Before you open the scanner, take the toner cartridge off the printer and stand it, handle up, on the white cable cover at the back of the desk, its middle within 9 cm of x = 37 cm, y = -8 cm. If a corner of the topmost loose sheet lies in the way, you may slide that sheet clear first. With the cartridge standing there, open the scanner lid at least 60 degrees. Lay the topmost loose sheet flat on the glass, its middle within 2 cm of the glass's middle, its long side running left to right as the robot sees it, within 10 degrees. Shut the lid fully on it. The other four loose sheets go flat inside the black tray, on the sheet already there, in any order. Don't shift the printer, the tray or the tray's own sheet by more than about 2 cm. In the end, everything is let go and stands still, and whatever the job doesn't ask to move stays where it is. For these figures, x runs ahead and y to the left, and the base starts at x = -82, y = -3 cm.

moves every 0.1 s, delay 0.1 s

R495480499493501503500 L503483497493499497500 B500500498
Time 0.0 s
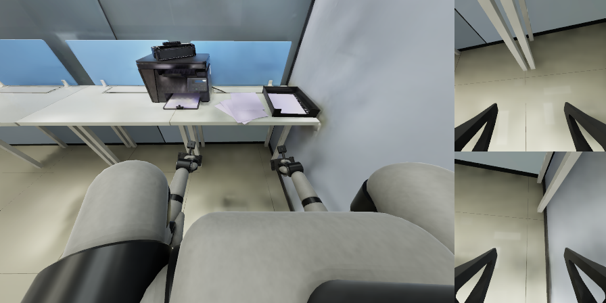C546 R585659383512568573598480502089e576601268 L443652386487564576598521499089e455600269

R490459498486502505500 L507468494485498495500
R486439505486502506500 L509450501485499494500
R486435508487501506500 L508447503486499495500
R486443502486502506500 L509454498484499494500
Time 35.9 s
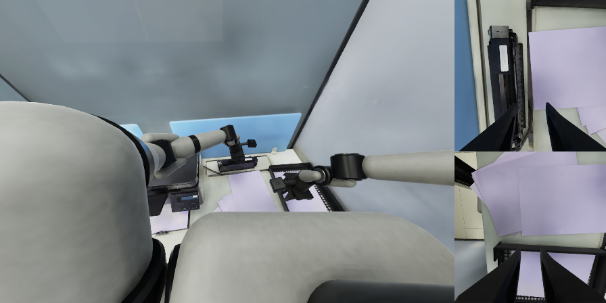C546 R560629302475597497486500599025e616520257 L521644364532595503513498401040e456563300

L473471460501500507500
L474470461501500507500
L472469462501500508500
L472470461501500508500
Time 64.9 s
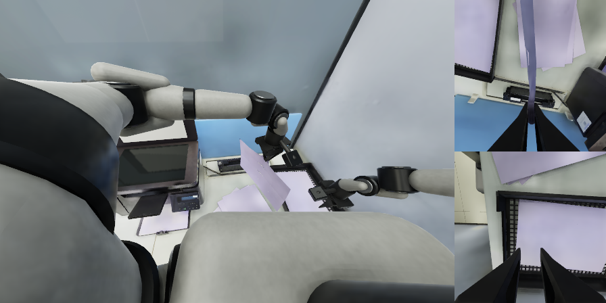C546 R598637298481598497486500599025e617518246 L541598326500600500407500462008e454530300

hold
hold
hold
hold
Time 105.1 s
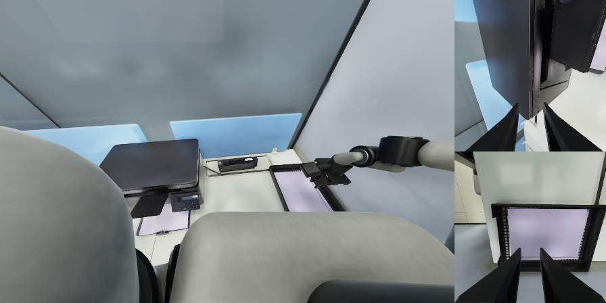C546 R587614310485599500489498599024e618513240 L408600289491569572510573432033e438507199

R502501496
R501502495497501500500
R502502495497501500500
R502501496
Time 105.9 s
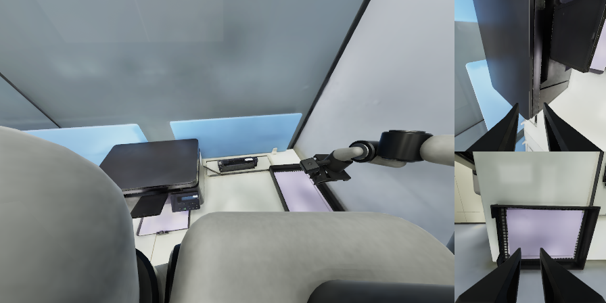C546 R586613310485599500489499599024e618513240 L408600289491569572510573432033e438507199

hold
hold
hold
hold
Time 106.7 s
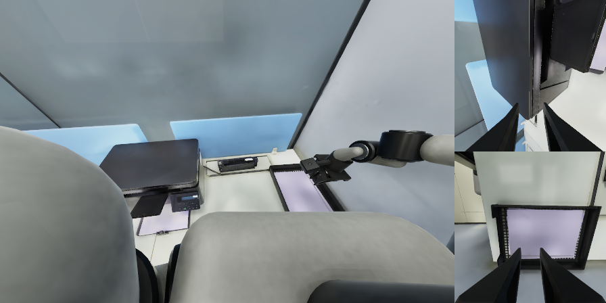C546 R586613310486599499490499599024e618513240 L408600289491569572510573432033e438507199

hold
hold
hold
hold
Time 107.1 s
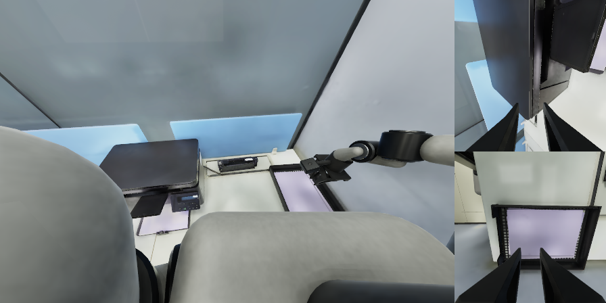C546 R586613310486599499490499599024e618513240 L408600289491569572510573432033e438507199

done
